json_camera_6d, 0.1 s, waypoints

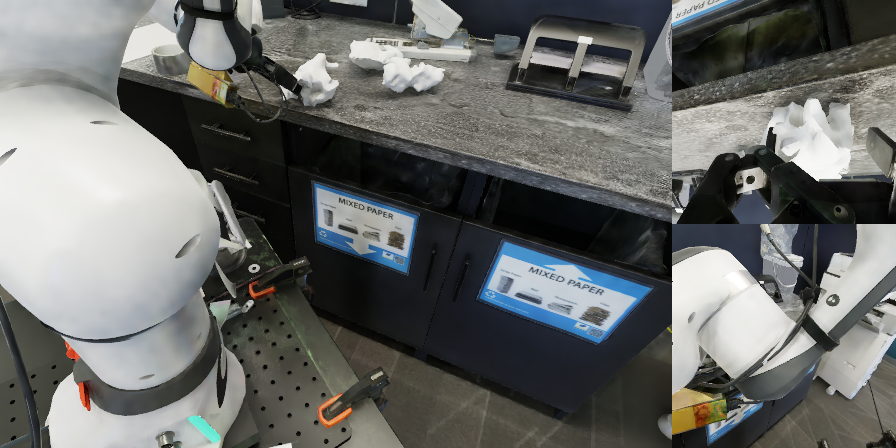R -104 -297 837, 52 17 84, -68 -51 53, 76. Camera 436, 0 -71 -70
{"arm": {"position": [-0.104, -0.297, 0.837], "rotation": [-0.522, 0.840, 0.151, -0.676, -0.514, 0.528], "gripper": 0.076}}

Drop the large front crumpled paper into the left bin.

{"arm": {"position": [-0.102, -0.297, 0.837], "rotation": [-0.519, 0.841, 0.154, -0.676, -0.513, 0.529], "gripper": 0.015}}
